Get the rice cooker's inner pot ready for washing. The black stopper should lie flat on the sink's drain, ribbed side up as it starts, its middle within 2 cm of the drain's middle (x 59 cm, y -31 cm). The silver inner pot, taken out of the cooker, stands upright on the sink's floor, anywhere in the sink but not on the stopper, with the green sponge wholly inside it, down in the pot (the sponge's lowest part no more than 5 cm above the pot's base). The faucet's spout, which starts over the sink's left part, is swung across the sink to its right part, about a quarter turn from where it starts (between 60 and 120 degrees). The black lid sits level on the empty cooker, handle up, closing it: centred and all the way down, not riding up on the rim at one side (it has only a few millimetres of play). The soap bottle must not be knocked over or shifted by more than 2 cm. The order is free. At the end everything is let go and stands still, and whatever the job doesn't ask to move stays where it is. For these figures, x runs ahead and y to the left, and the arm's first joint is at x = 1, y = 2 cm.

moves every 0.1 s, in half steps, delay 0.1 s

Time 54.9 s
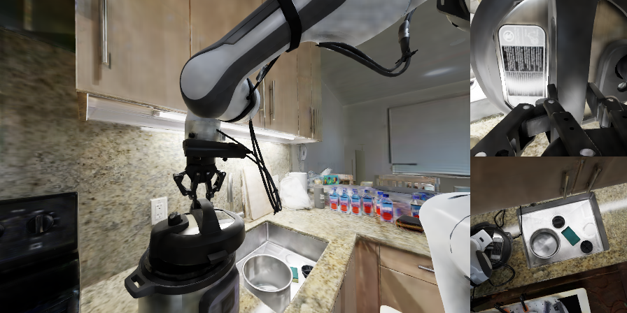C500 R477536352493598516411502455030e584449280

R455476508503504507490
R457474509505504508490
R459474510505504508490
R459476510504506509490
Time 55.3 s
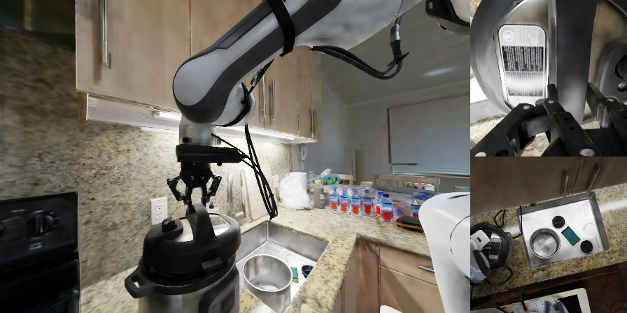C500 R474538350494598516411502455030e582448282

R462478510505506508490
R463476511505504508490
R467472513505504508490
R470468515505504508490
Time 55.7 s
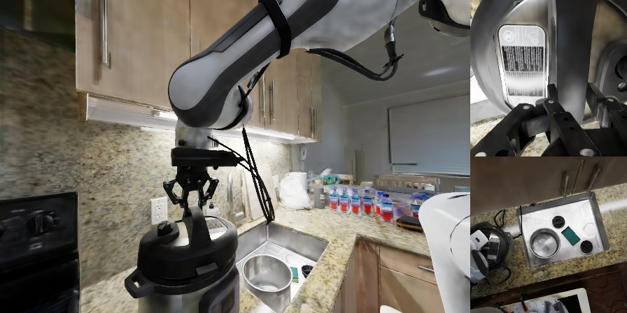C500 R472540349493598516411501455030e580448282

R474466517505504508490
R475464518505504508490
R475464518505504508490
R479466515503504507490
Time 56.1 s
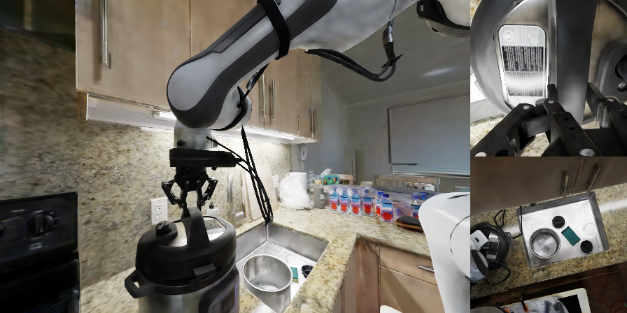C500 R471539350492598517411501455030e580448282

R486476512
R493488508
R500500504
R502504504
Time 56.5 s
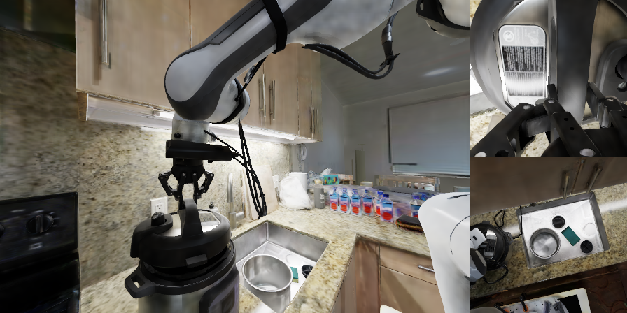C500 R468535351489598518410498456030e580448282

R505506503
R505502503
R505500503
R503498502
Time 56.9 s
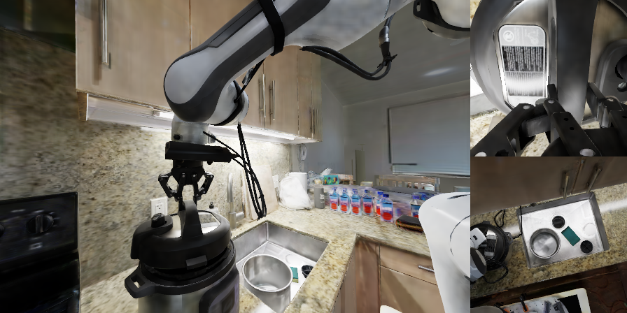C500 R468536351490598518410499457030e579448283

R504498500
R503498499
R503498499
R503498499
R505510499
R505520499499500497490
R505522499
R505530499
R505532499
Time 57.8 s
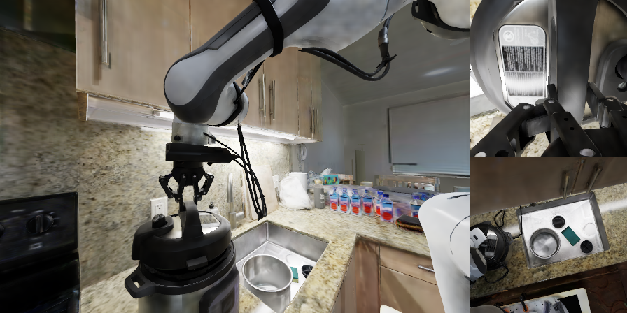C500 R469537351491598517410499457030e579448283

R504528498
R503526499
R500526500
R499528502
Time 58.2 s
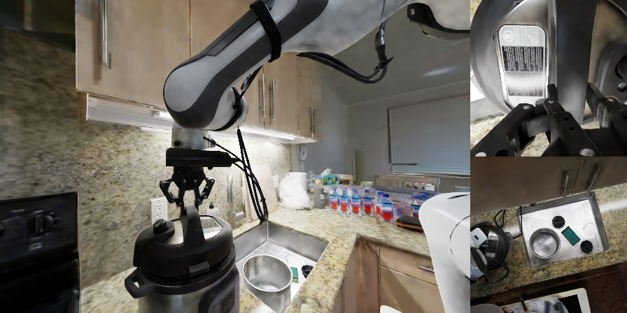C500 R469540351492598516410500457030e578448284

R499530502
R499526502
R497520501
R497514501
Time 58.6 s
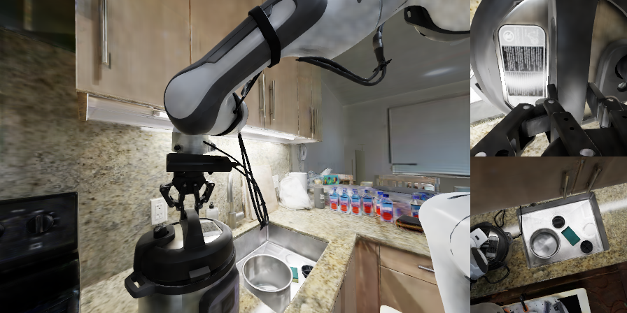C500 R469542351492598516410500457030e577448284

R497510501
R498508499
R500508500
R500508500
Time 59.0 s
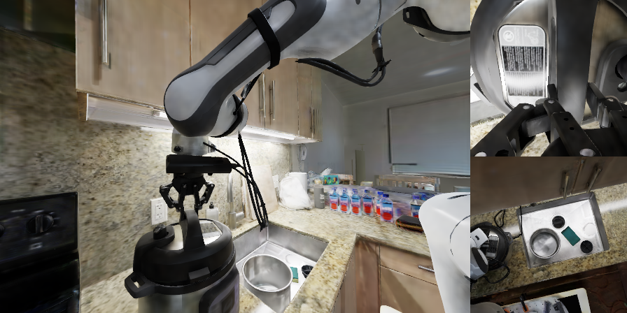C500 R469543351492598517410500457030e577448284

R501506498
hold
hold
hold
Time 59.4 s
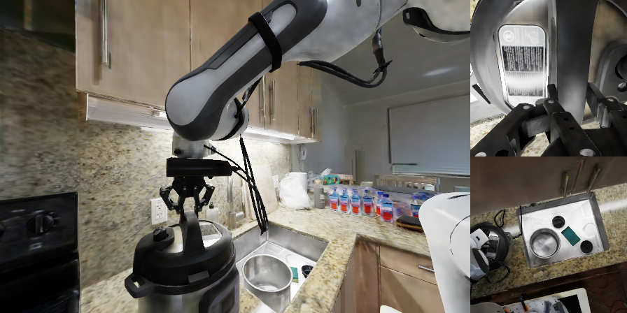C500 R469544351491598517410500457030e577448284

hold
hold
hold
hold
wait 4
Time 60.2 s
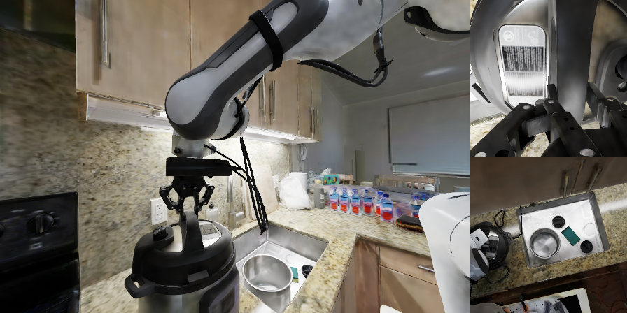C500 R469544351491598518410499457030e577448284

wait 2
R503502499501500498526
R503500499500500500526
R500500500500500500526
R501506498498500499519
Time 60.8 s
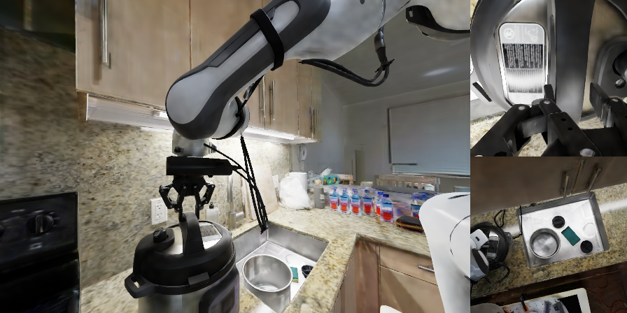C500 R469542351490598518410499457041e578448284

R502516497498500496511
R504524498
R502522497
R501518498
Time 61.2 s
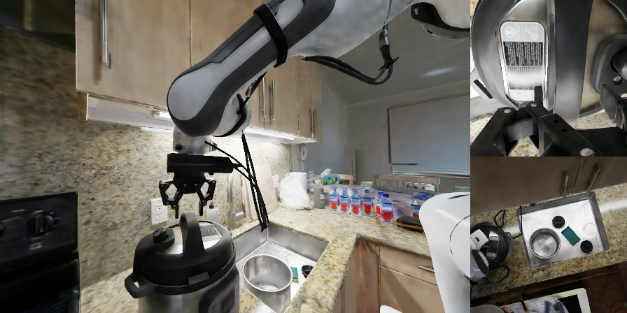C500 R469542351490598519410499457056e578448283

R498510499
R497504501
hold
R497494501
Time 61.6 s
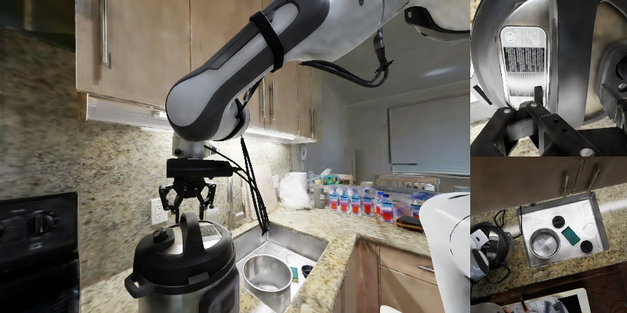C500 R470544351492598518410500457056e577448284

R497494501
R499472497
R502448492
R522432499500500500484
R544422505498500499484
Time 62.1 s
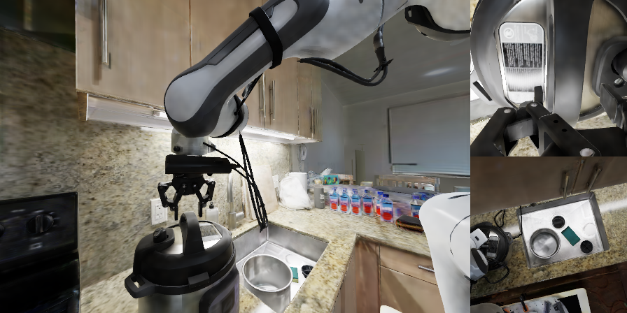C500 R469541351491598518410500457054e578448284

R567440521496500500486
R581462537494498499495
R589482546492494498500
R591498547491494499500
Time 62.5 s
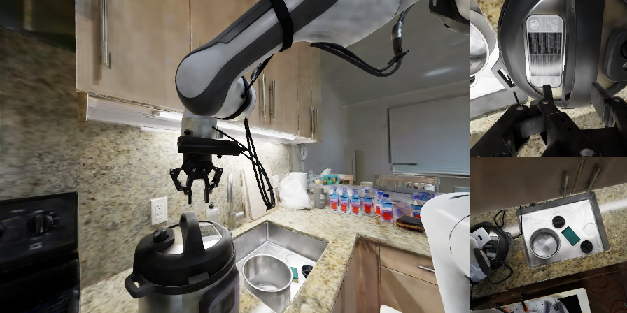C500 R476532356493598518409501459039e583448281

R590504544491494499500
R590506540490494501500
R590506537490492501500
R588506536490492501500
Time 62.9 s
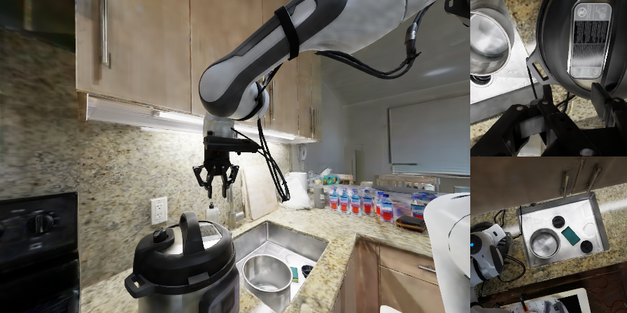C500 R489532365495599516409502459039e586449280

R586514535490492501500
R584520534490492501500
R583530533490492501500
R580538534490492501500
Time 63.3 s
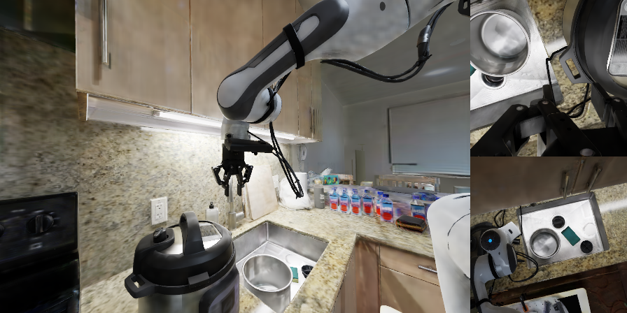C500 R501534373496599513409502458039e588449280

R577546532492492502500
R571554533493494500500
R564562533495494501500
R557570537496494502500
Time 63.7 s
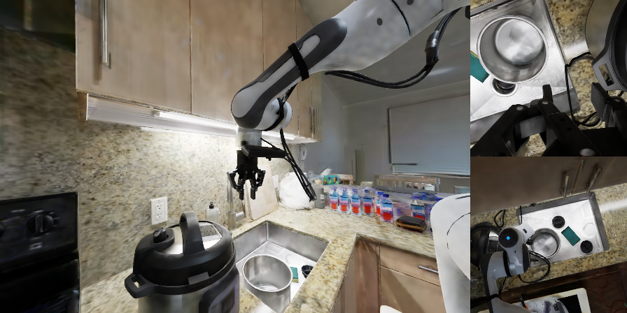C500 R513539379498600509410501457039e589449281

R554578539496492502500
R553580541496492502500
R553582541499492502500
R552580542499494502500
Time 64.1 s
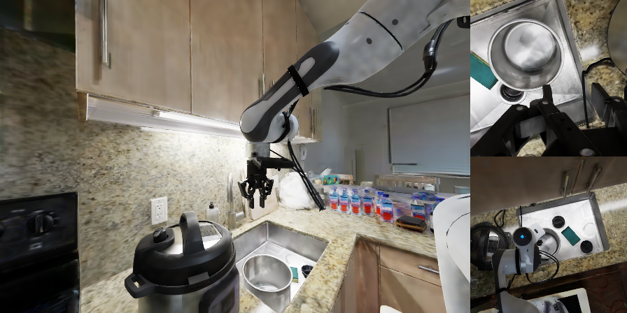C500 R521549384498600506410501457039e587449284

R553580541499494502500
R554580542499494502500
R554580542499494502500
R554580542498494503500
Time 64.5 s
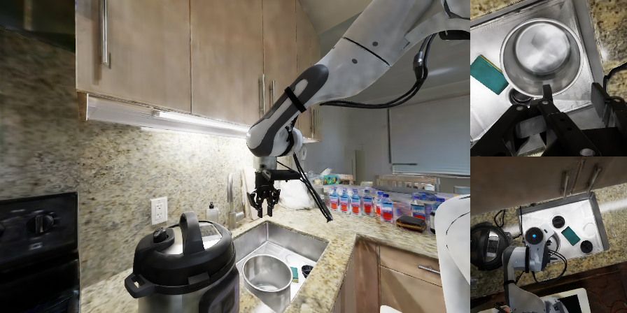C500 R530559390499600504410501456039e583448290

R553580541498494503500
R550580541498494503500
R548580540498496503500
R548580540498496503500
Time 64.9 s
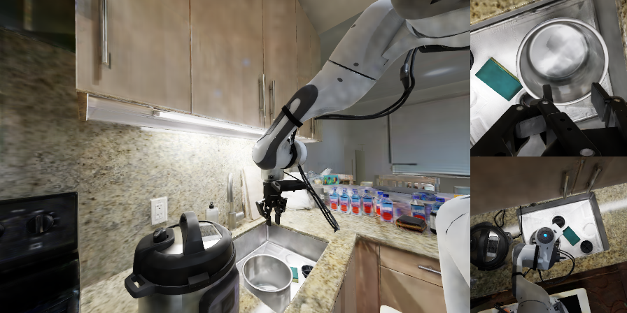C500 R539570396501600503411502455039e579449296

R549578543498496503500
R551576547498496503500
R552576550498496503500
R554576553499496502500
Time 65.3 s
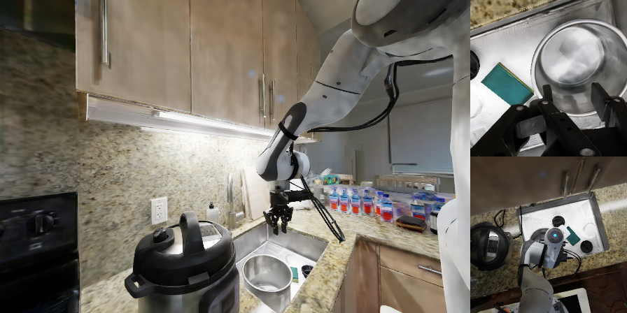C500 R546580400501600500411501455039e573450304

R554576553497496501500
R556576554
R557576557
R558576558500496500500
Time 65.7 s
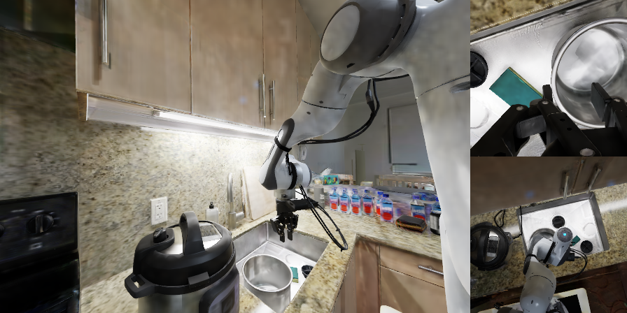C500 R554591406501600497411499454039e567454314

R559576556
R557576557501496498500
R555578556
R555578556501496498500
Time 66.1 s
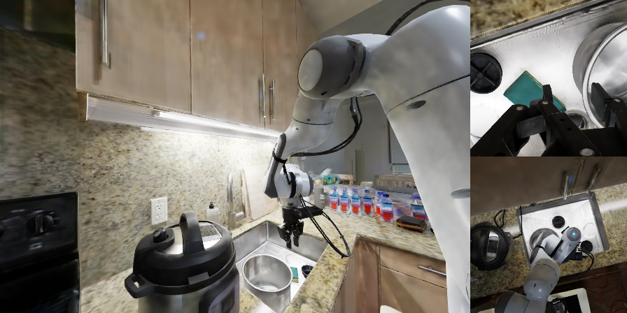C500 R563601411502600495411499454039e562459325

R555578556
R556576559500496500500
R557576560
R557576560500496500500
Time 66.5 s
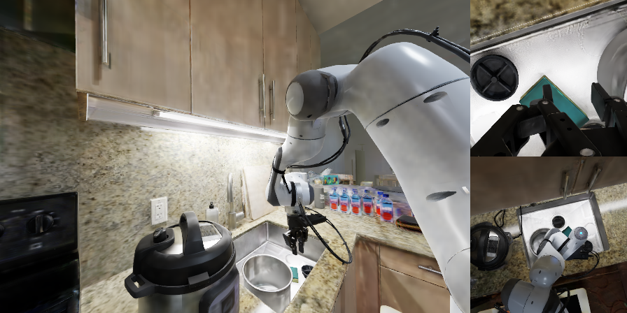C500 R571612417503600493412500453039e559467335

R557576560
R556576559
R556576559502498501500
R554572558
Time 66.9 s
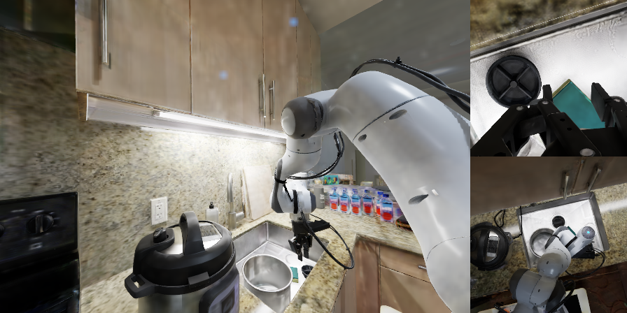C500 R579622423504600491412499453039e560475345

R541554548
R534546544503496499500
R528538540
R524532538
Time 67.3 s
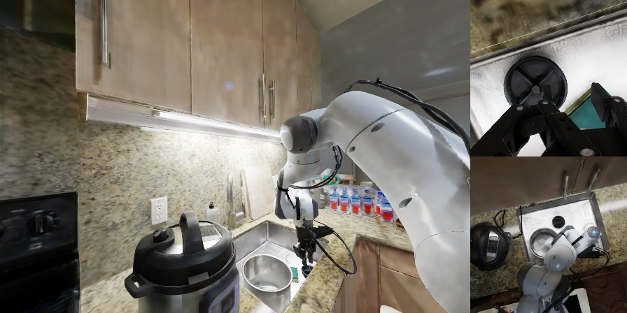C500 R586631427505599490412500453039e562484352

R524528533
R520522528
R520518526
R516514524
